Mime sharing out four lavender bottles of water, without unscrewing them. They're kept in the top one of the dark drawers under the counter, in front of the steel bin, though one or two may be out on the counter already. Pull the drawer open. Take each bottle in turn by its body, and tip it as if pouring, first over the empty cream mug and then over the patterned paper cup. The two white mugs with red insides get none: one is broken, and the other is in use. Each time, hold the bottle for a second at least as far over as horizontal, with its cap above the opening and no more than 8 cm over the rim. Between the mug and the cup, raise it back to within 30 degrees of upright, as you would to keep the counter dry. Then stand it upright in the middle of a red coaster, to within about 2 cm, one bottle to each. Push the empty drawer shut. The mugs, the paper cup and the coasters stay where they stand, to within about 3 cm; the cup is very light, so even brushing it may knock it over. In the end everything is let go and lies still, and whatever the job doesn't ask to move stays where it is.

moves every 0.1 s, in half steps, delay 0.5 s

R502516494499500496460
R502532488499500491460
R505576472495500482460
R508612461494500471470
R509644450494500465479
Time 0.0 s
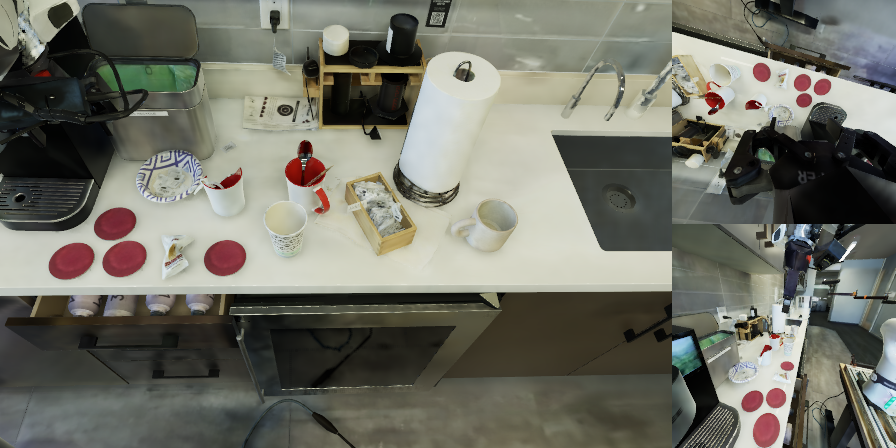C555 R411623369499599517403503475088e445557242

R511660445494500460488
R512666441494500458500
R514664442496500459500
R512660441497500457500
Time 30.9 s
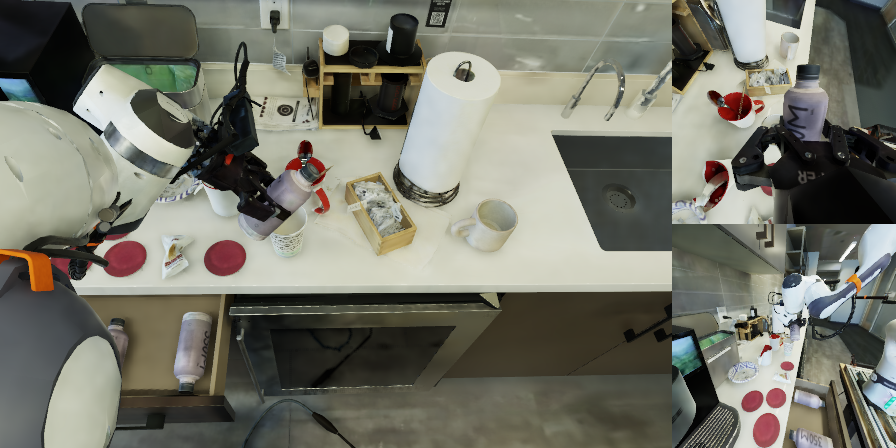C555 R483663370564576502521485403063e447557262

R471510533470492568490
R479508535473492561490
R480506536479492546490
R480502536485492535490
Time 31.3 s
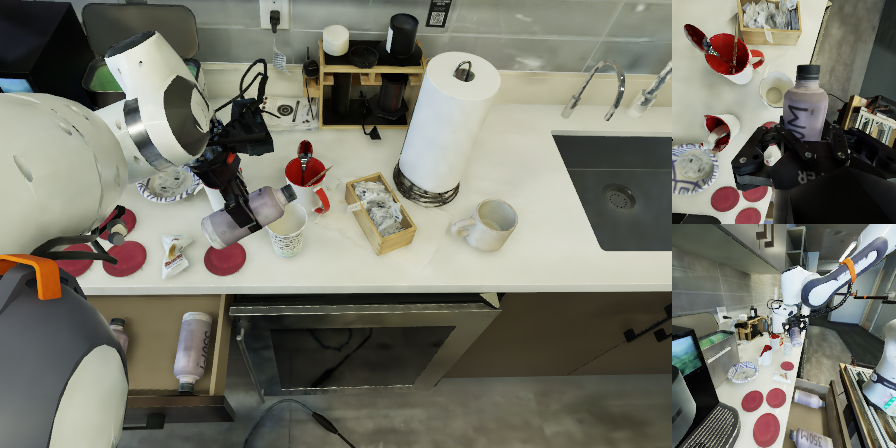C555 R470668367530595490530481406063e448558263

R483498534491492522490
R484494531493492515490
R485490529496492511490
R485490527497492510490
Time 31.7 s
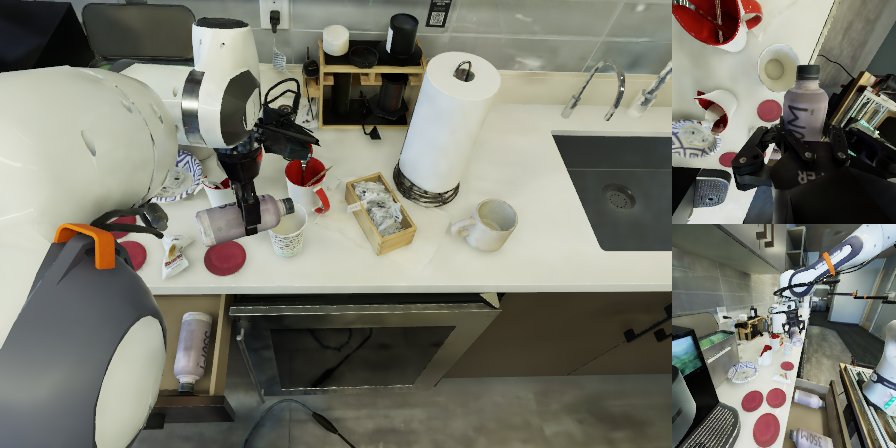C555 R467670366498597477536480409063e451559271

R488490526497492510490
R492492527498494506490
R495494524
R497494518
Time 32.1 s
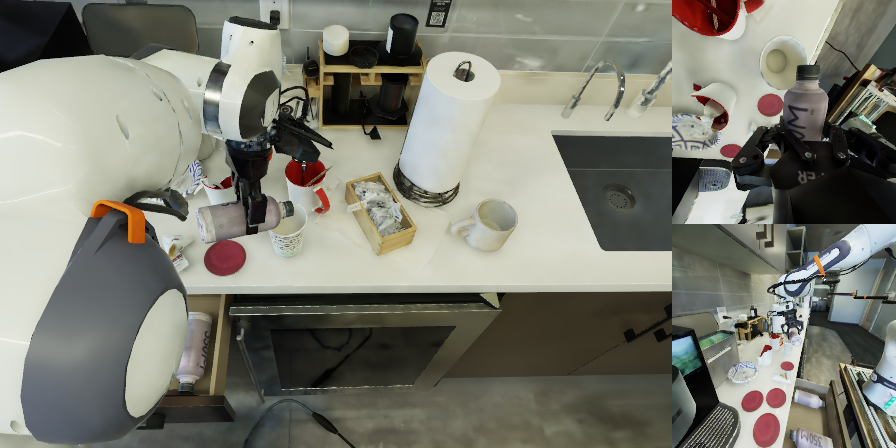C555 R466672367489596473538479410063e453561276

R497494510
R497496503
hold
R501498496
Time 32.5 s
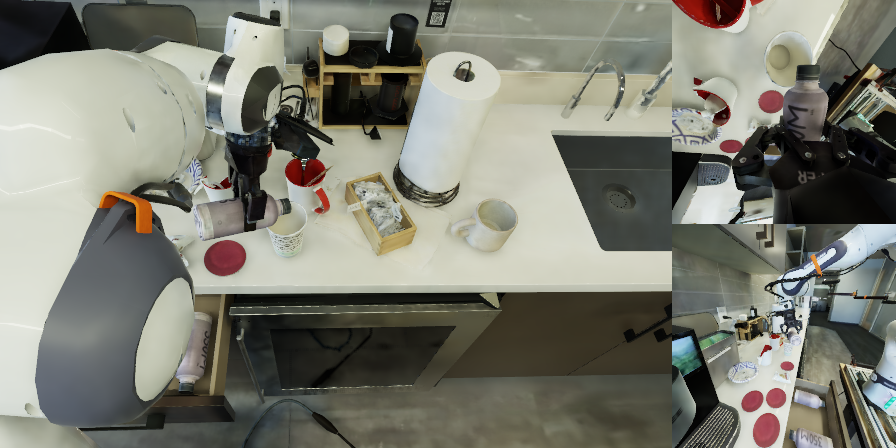C555 R465671369487595471542479411063e453562278

R502498494
R502498494
R502498494
R501498496
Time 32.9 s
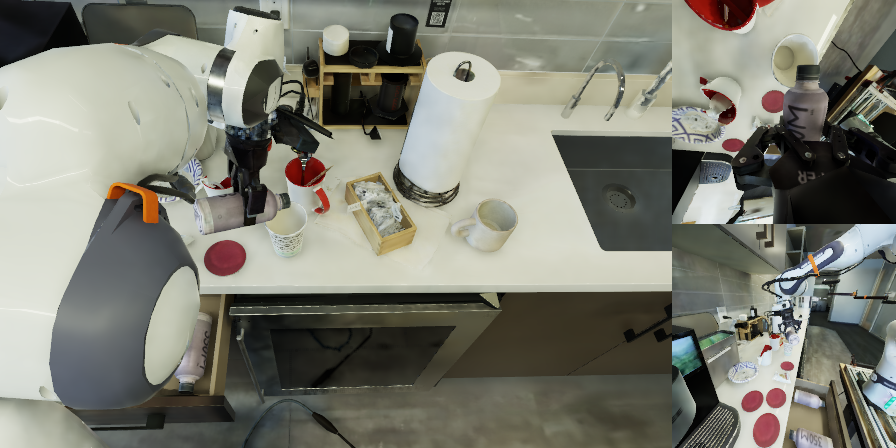C555 R464671371486595471543479412063e453563280

R499498496
R499498496
R499498496
R499500496
R499500496
R499500496
R499500496
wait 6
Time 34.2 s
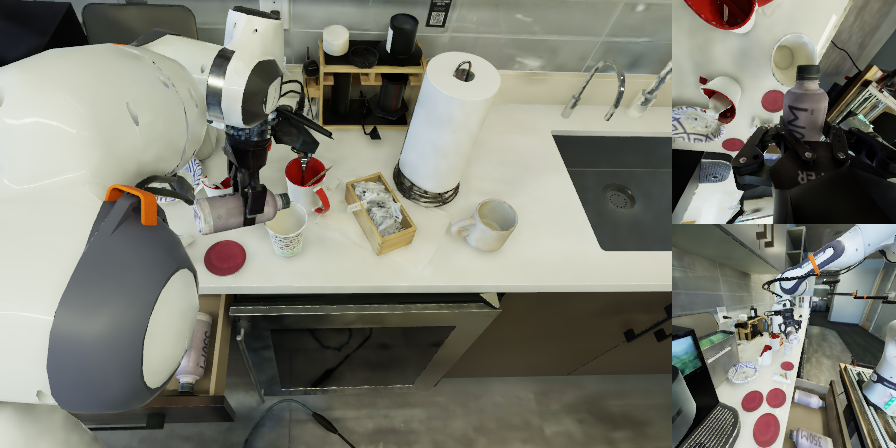C555 R464670371486595471543480412063e453562280

R503500503504502493490
R505500504507502485490
R510496507518500464490
R514492509525498447490
R508488507531498434490
R501484504537496430490
R487484507543492430490
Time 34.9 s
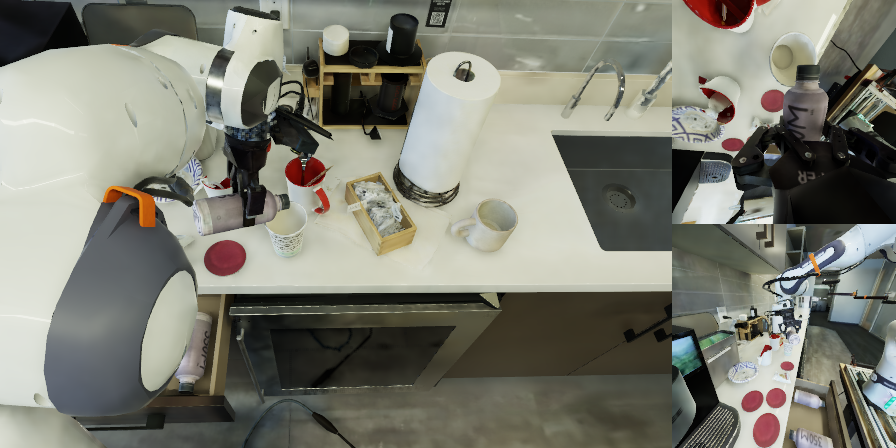C555 R464670370486595471542479412063e453562279

R479484508546488433490
R460484515550480440490
R444484518553474445490
R426484523555468450490
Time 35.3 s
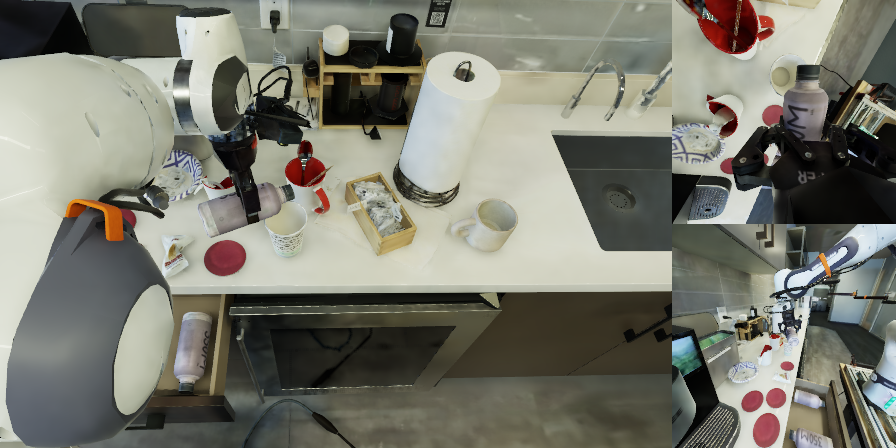C555 R467669372512597481536478409063e450560273

R412484527556462455490
R401482530557458457490
R396482530557456459490
R391484533556454461490
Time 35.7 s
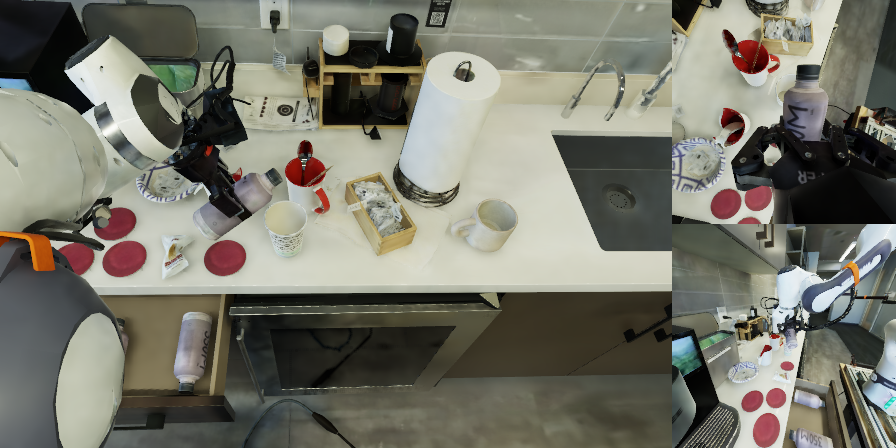C555 R464667374547588504536485408063e446558264

R391486535554452462490
R386494538549450465490
R377504543544448468490
R368518547537442474490
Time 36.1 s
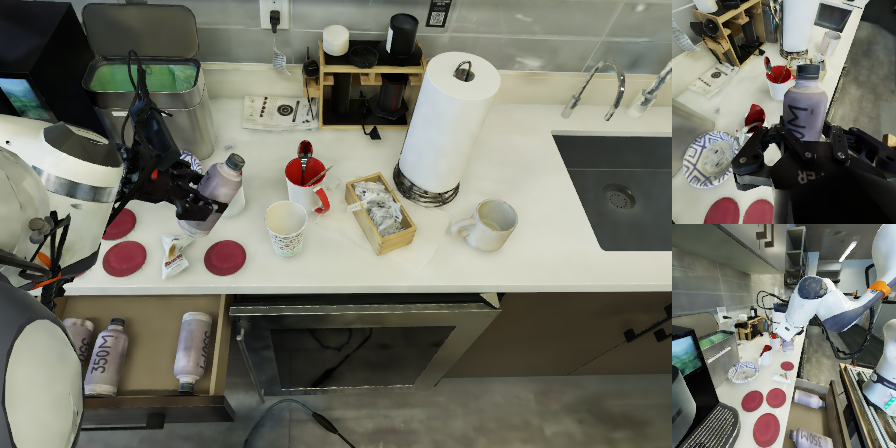C555 R452665378565567537551499414063e442557259

R359528550534438479490
R352540550526434483490
R348548551521432486490
R343554552519430487490
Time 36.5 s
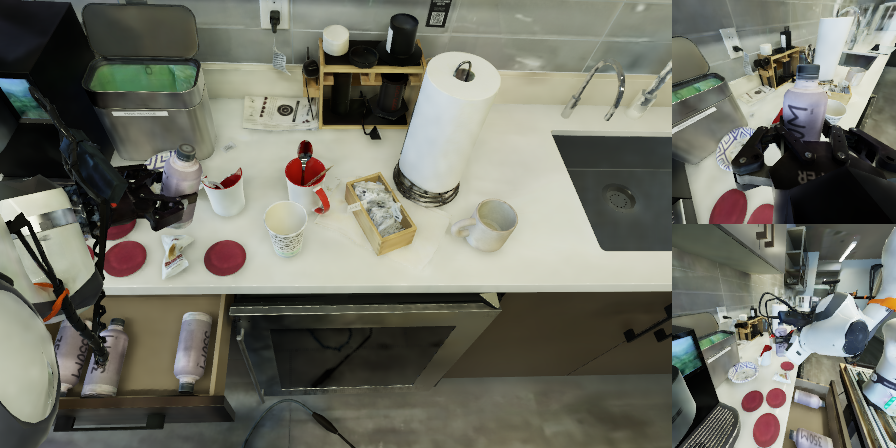C555 R437662382562539568572508431063e439557260

R342556551517428486490
R347574540513444492490
R354590530508460494490
R394602523504478499490
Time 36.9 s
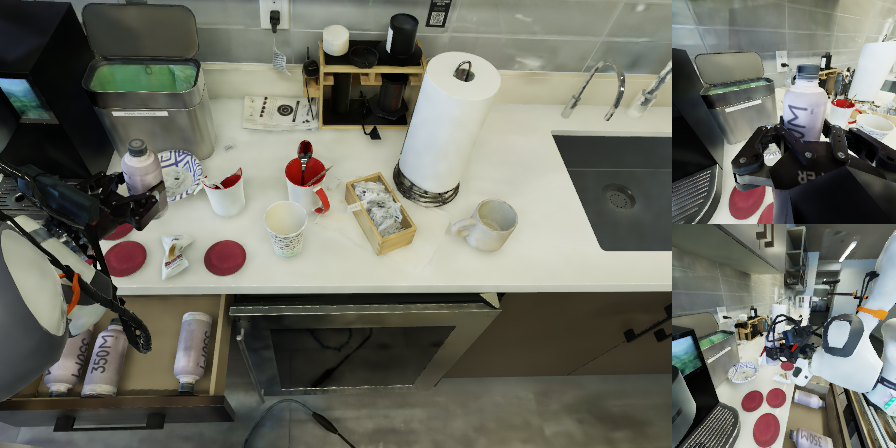C555 R420663387543520588589507455063e437559267

R429608520502488501490
R461594519499494502490
R479576519
R486550519
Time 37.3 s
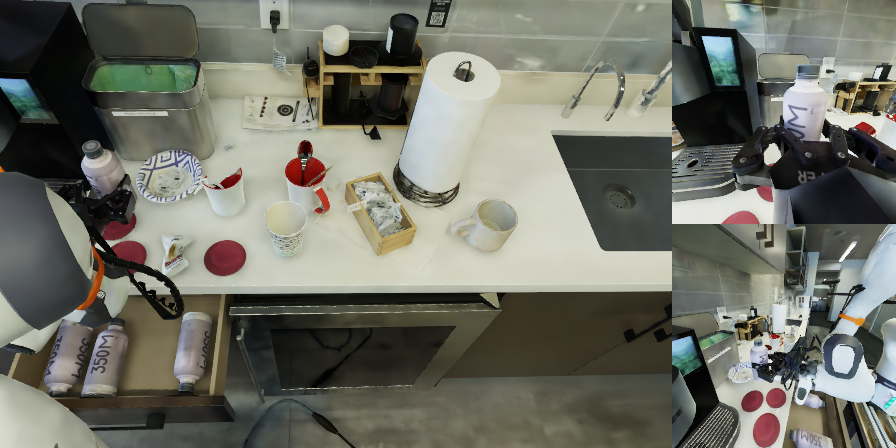C555 R399669393510509599599501490063e436563279

R484530516
R484518512
R484514510
R486514510
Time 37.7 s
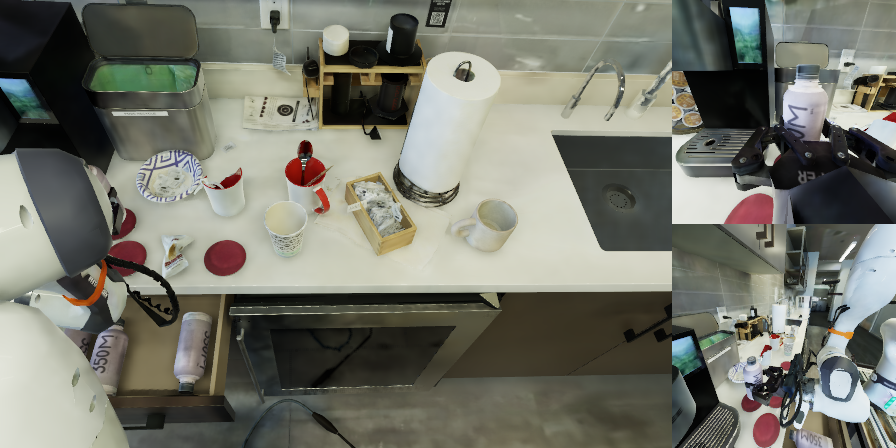C555 R388682393501508600600500499063e432571293

R487514508
R489514507
R492512506
R495508503
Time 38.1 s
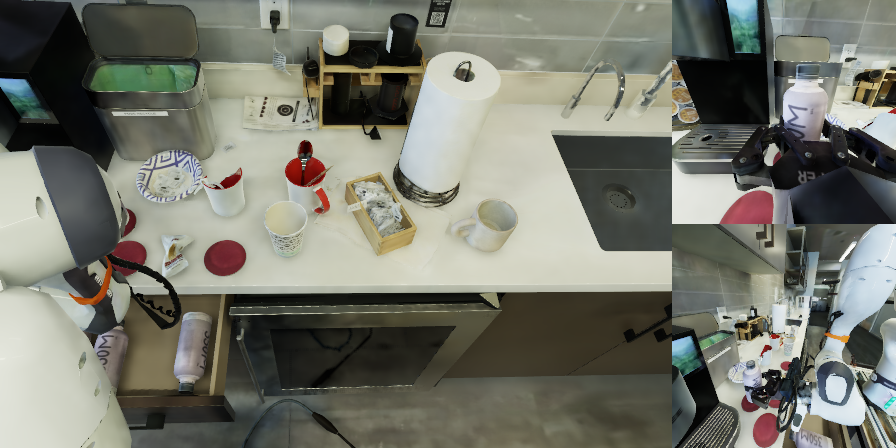C555 R388686394501508600600500499063e432573297

hold
hold
R502496501
R503496499
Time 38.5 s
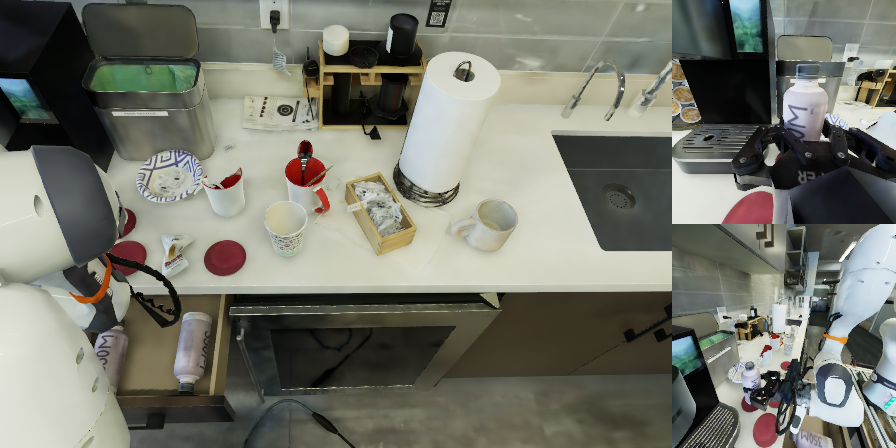C555 R386687395500508600600500500063e431574298

R503496499
R503496499
R503496499
R503496499
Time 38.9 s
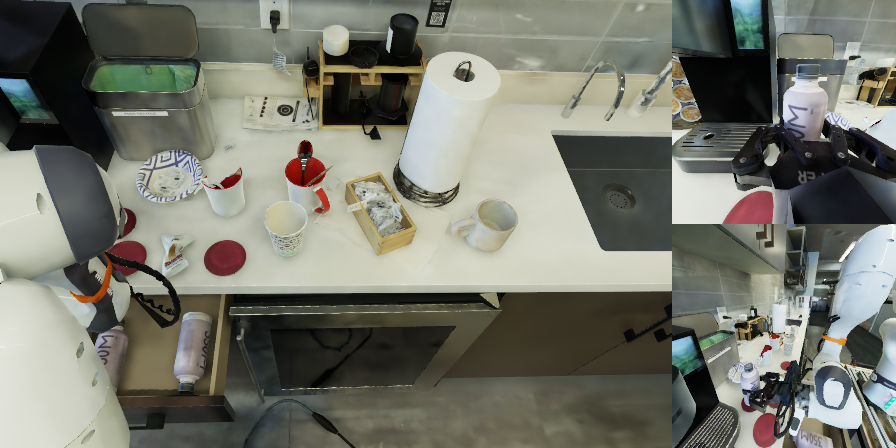C555 R386688395500508600600501500063e430575299

R503496499
R503496499
R503496499
R503496499
R501496498
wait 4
R501502496
hold
hold
hold
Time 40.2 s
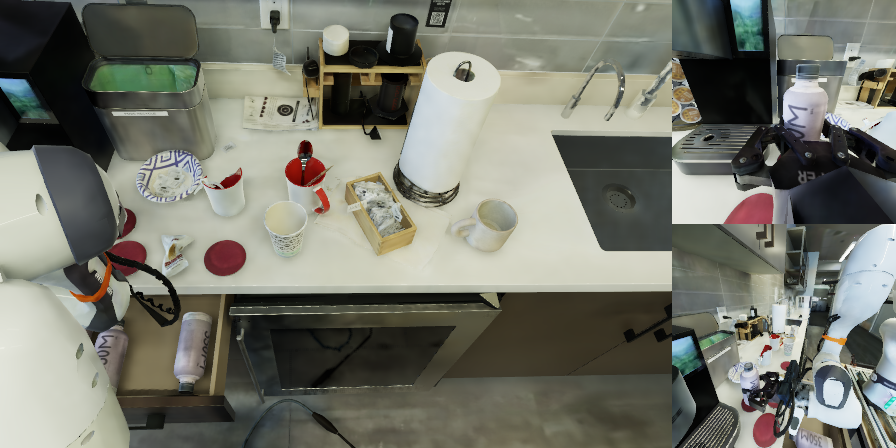C555 R386687396500507600600501500063e430575299

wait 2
R499504502
R499508502
R500516506
R500524508
R500528508
R499532510
R499528510
R496524511
R496518511502502501525
R496514513502502501525
R496512513502502501525
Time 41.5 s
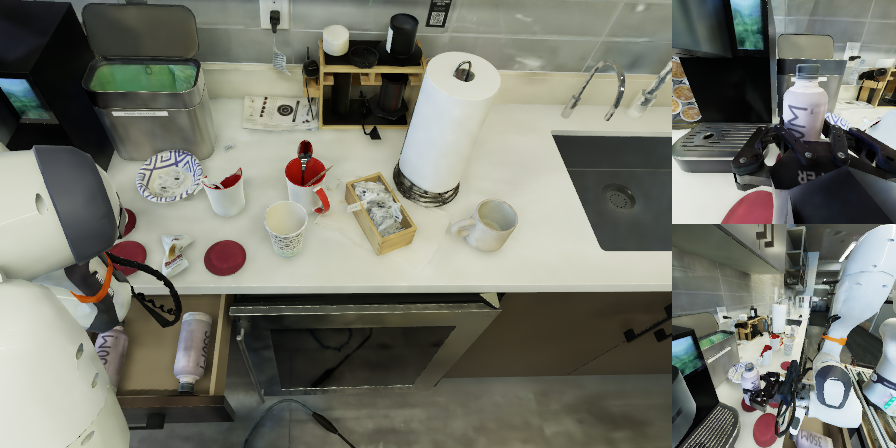C555 R386688395500508600600500500063e430575299

R496512513502502501519
R496514511502502501510
R498512508
R497510503
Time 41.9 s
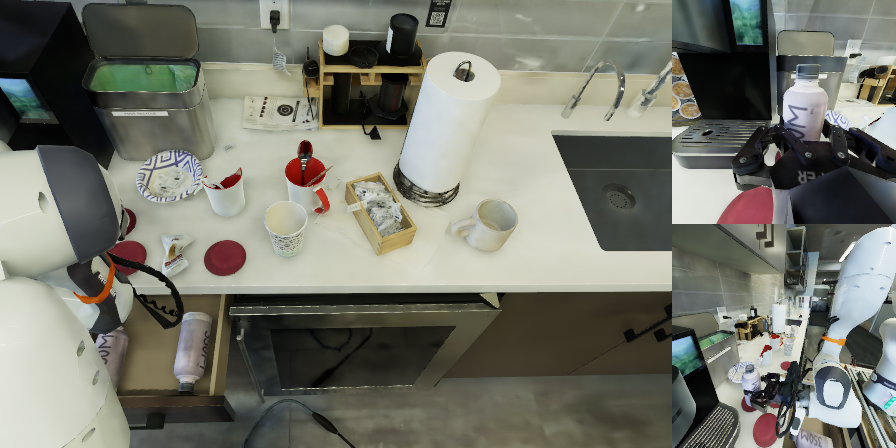C555 R386690395500508600600500500066e430576300

R497504501
hold
R499494497
R499494497
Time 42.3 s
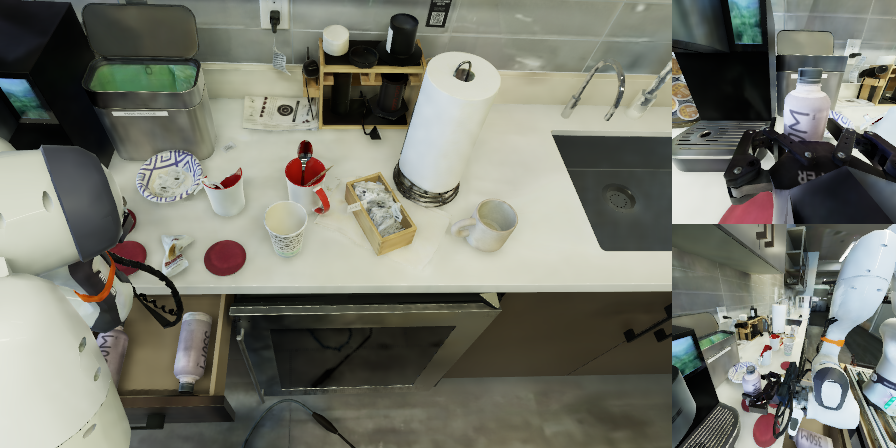C555 R386690396500508600600501500088e430577301

R499494497
R501494498
R501494498
R503494499
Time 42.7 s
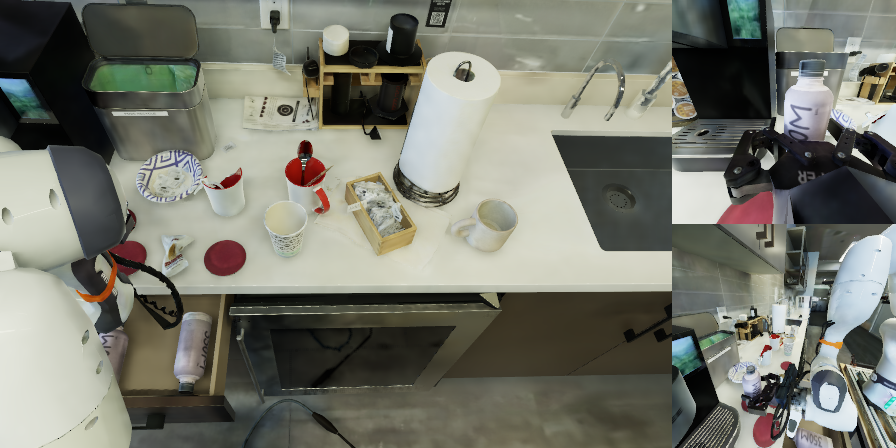C555 R386692397501508600600501499088e430579303

R503494499
R503494499
R501496498
R501498496
R501500496
R501502496
R503502497
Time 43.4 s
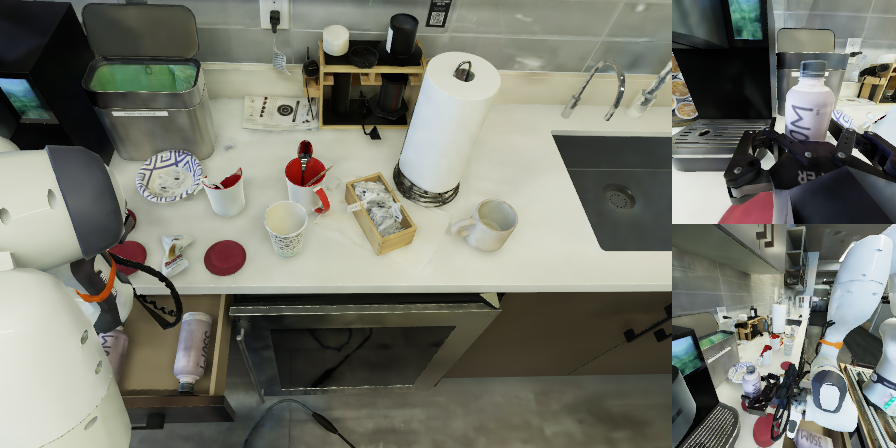C555 R386692397501507600600501499088e430579302

R503502497
R503500497
hold
hold
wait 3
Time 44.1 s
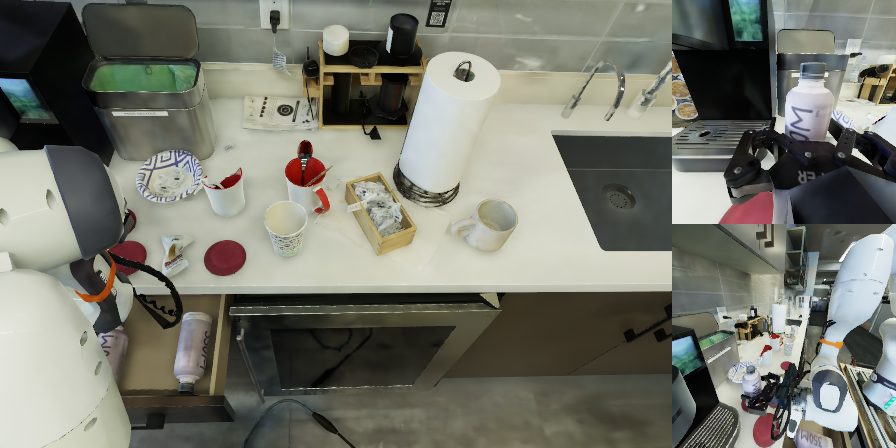C555 R386691397500507600600501500088e430578302

hold
R499500491
R500498481
R499490456
R500482433
R505478411499506504488
R509474398496512507488
R520482389490526512490
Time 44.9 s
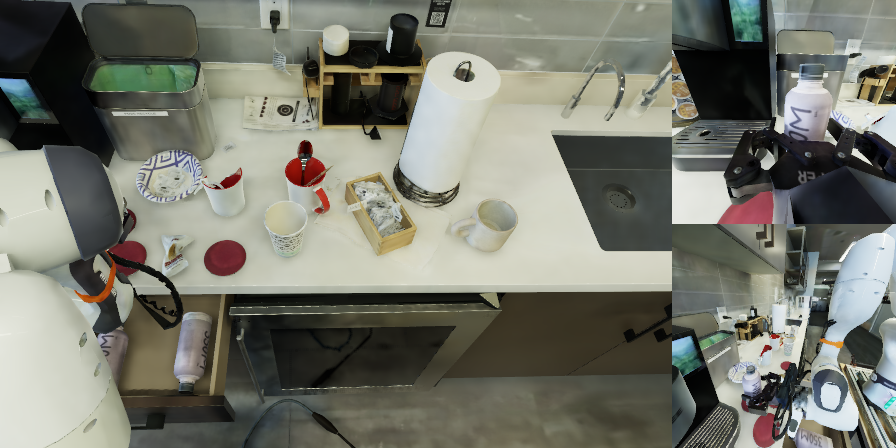C555 R386691396500507600600500500088e430578301

R529488388483538516500
R538498386477550520500
R542508387470558522500
R545516390467562525500
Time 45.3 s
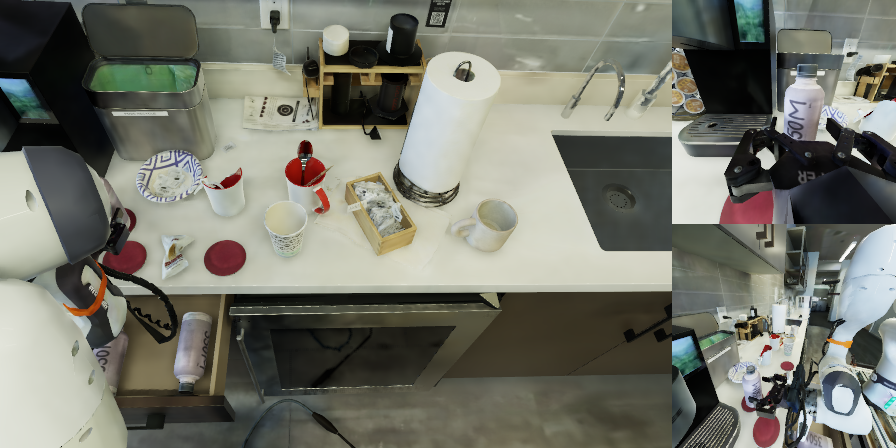C555 R386691390501509600600500499086e429576298

R544520394464564527500
R540522399464564527500
R534522406466566527500
R527522414468566528500
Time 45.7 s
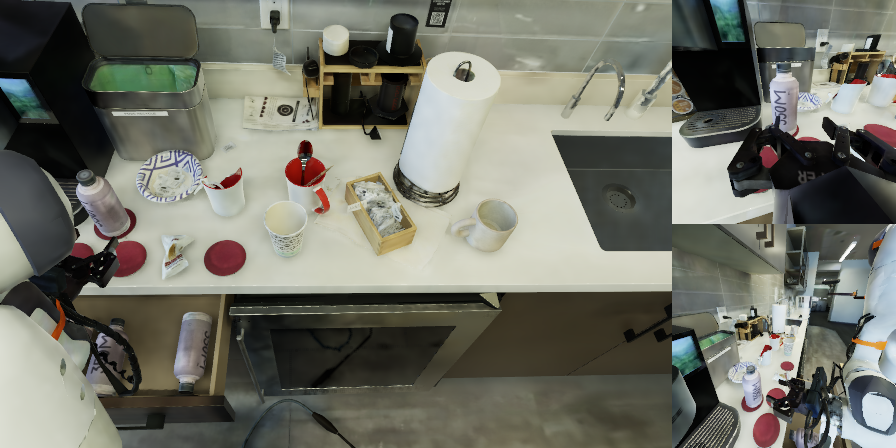C555 R391691370522521595597505477076e427570289

R520524422471566526500
R515526431476568528500
R511528437478570529500
R505530443484572531500
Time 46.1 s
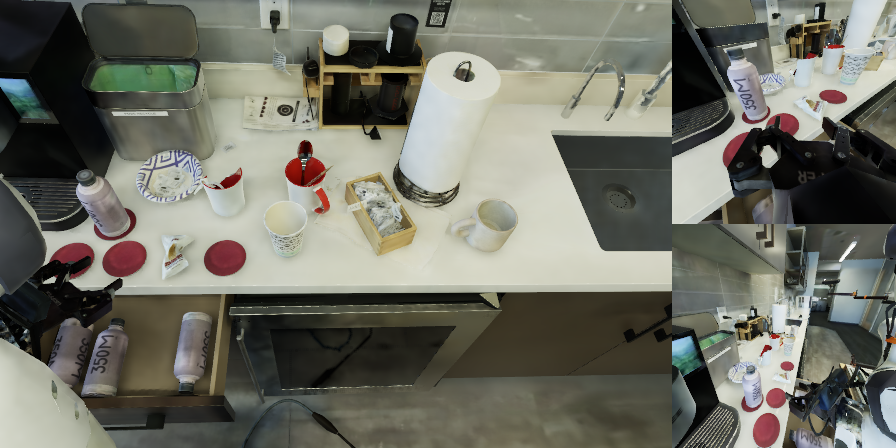C555 R400695353548541578582510444076e427565280

R499530449490574532500
R493530456496576532500
R489532461501576530500
R487532469504578528500
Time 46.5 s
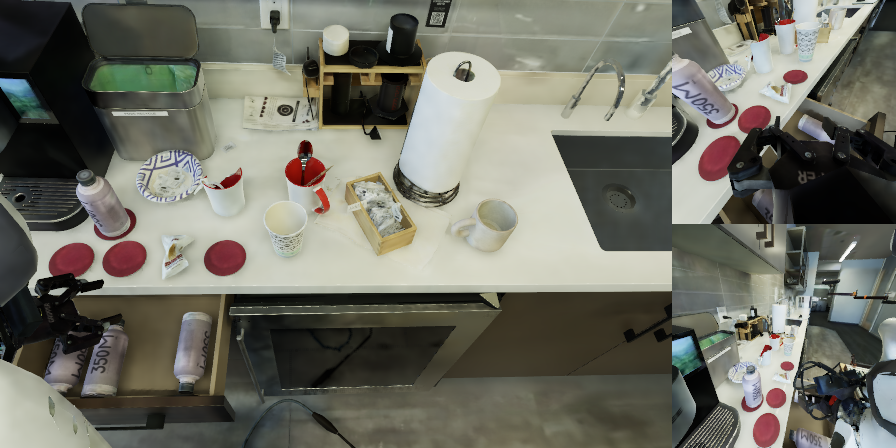C555 R405699339565557551555511417076e428564277

R484536472506580527500
R483538474506582527500
R481540475506584527500
R481538475506584527500
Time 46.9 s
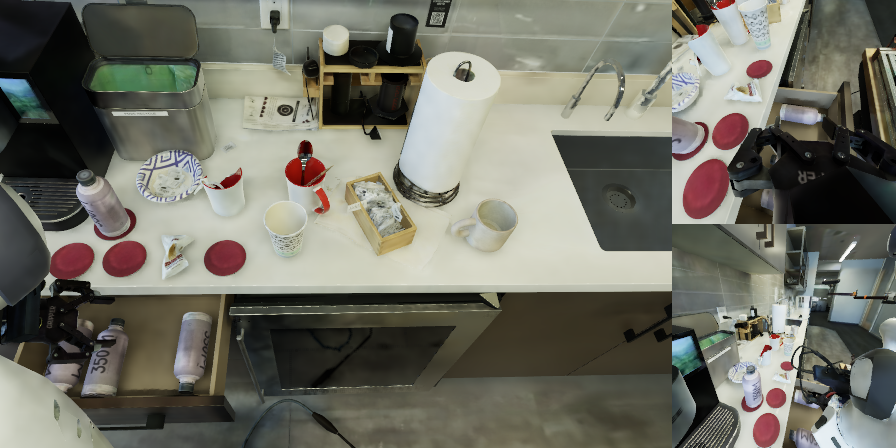C555 R407702330569569523519514403076e429564278

R481538475506582527500
R479538479508580528500
R481538481508580528500
R478538491514576529500
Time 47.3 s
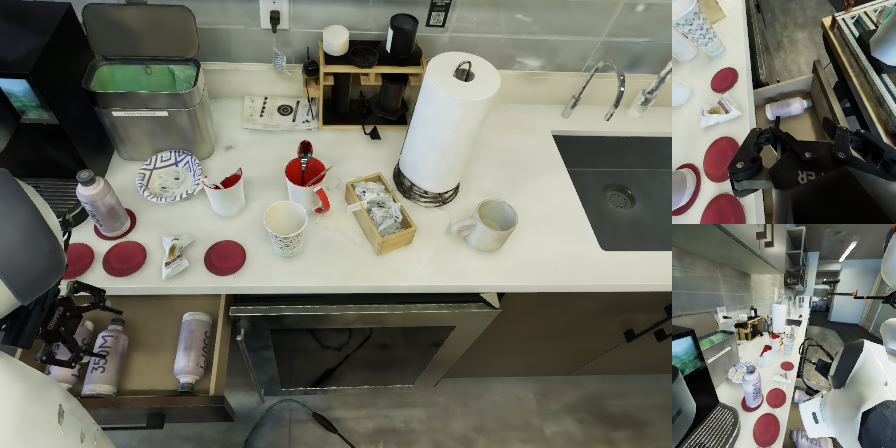C555 R407705325565576503482518403076e431564280

R475536500518574531500
R468536515523572532500
R465536525527570534500
R460536534531566535500
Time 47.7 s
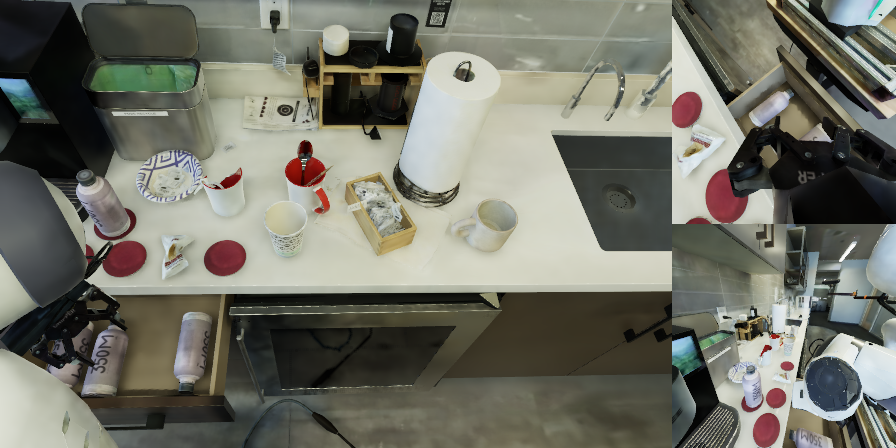C555 R404711321547586480437516424076e434564281

R458538539532562533500
R463534537528554530500
R465534531523546526500
R473530519513534519500
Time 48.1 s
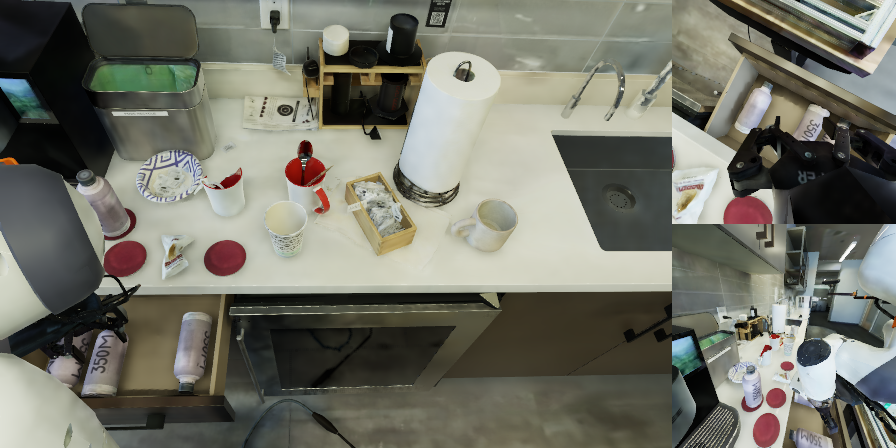C555 R399717322521595475411508455076e437564282

R476526509506524514500
R482520503501512509500
R485516500498506506500
R490514497
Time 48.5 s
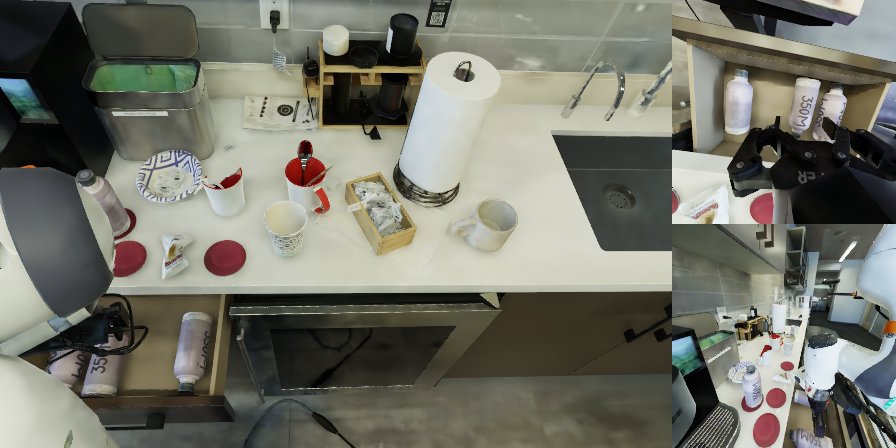C555 R392722328499600490401497485076e438564283

R491512495
R491512495
R493512496
R492510498
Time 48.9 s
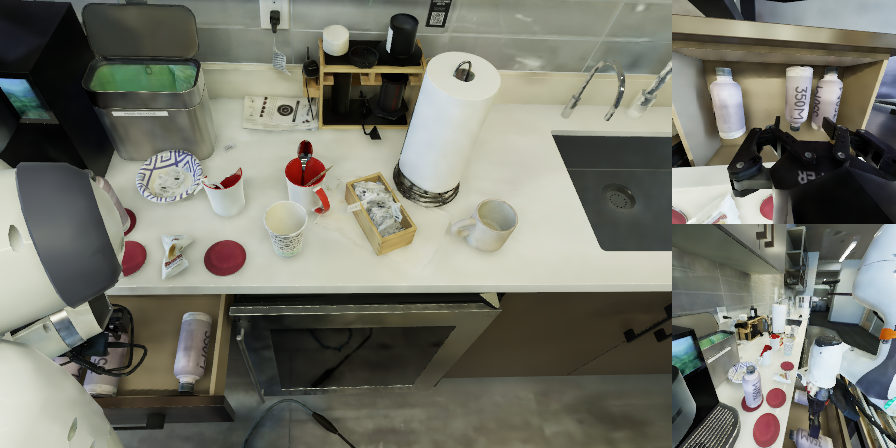C555 R390724331491600497401490497076e438565285

R492508500
R492504504
R494502505
R497500503
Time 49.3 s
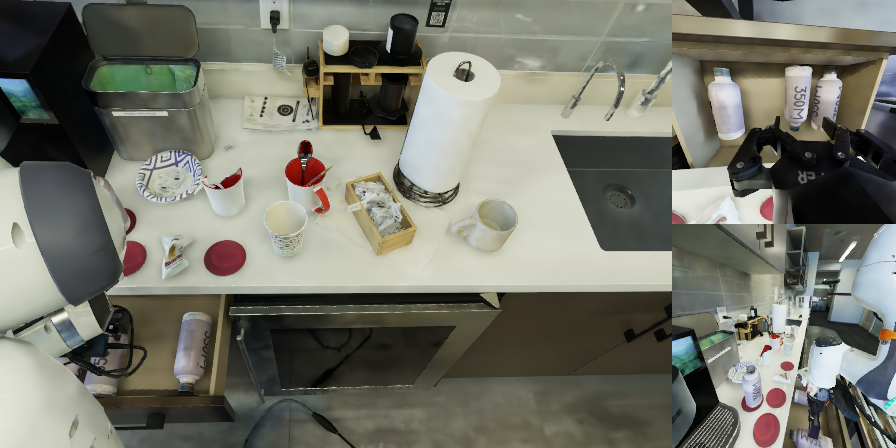C555 R390724331490599498401490497076e438566286

hold
hold
hold
hold
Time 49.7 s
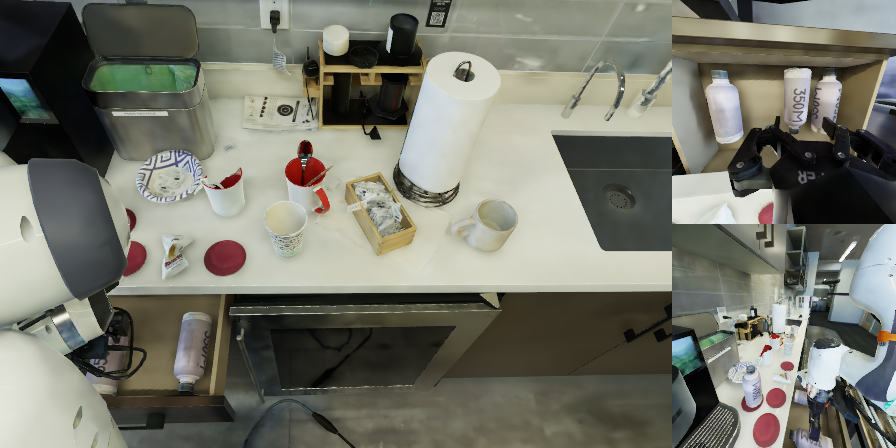C555 R389726330490599496401489498076e438566288

R501508498
R501518498
R497544497
R492568498
R489590496
R485602495
R484608497
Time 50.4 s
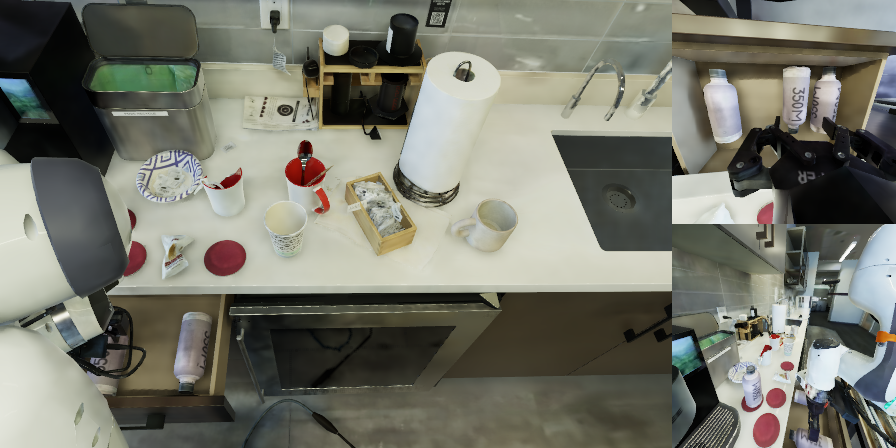C555 R389726330489599496401489498076e438567289

R484608499
R485594500
R487580500
R491558503
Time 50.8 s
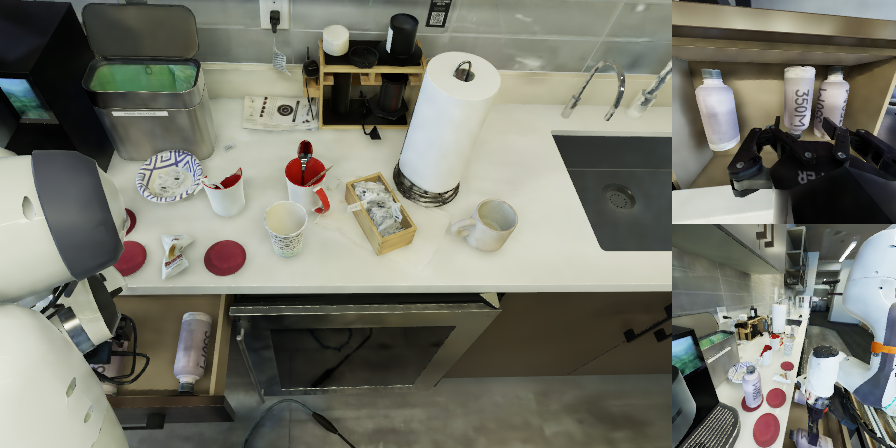C555 R389734330490599496401490498076e434572295

R492540504
R494522505
R497510503
R497506501502500501460
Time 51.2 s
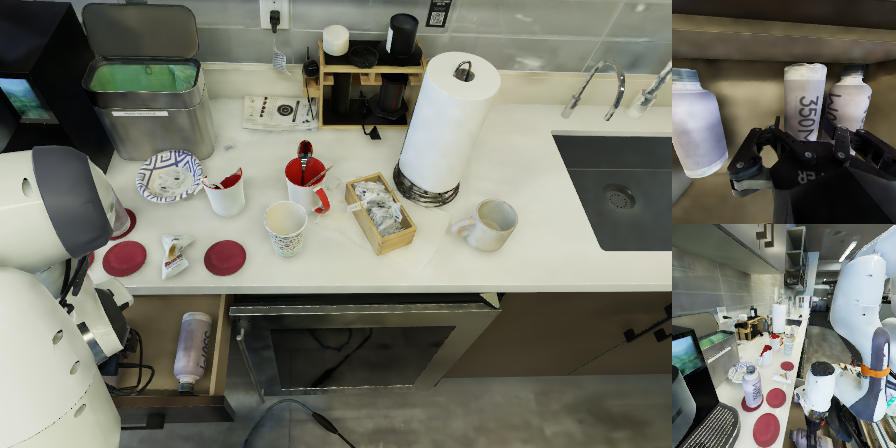C555 R387748329490599495401490498076e426582304

R498506499502500501460
R499504497502500501460
R499504497500500500460
R499504496500500500460
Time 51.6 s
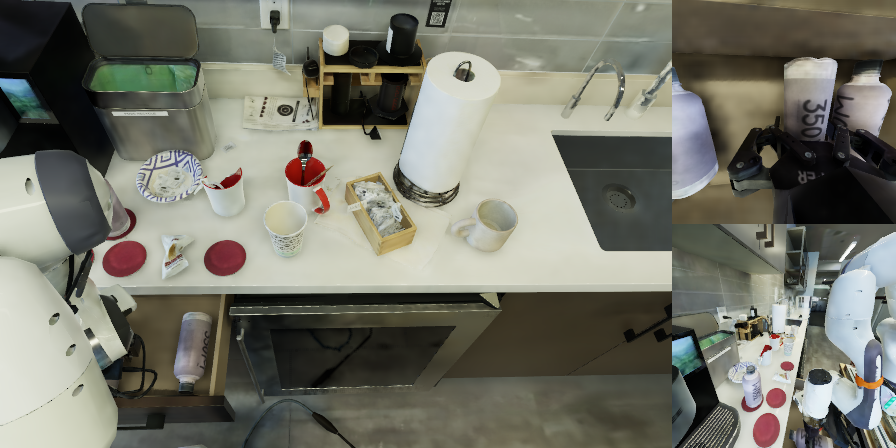C555 R386754329490599495401490498076e422588308

R499504496500500500460
R499500496
R499496496
R499474496
